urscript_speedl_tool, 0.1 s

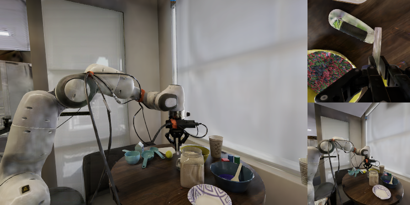R 121 308 809, 2 100 7, -100 1 9, 13. Camera 418, 0 6 100, 100 3 0

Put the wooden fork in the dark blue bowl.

speedl(in_tool([0.000, -0.144, -0.017, 0.04, -0.22, 0.28]), a=5)
rq_move(254)
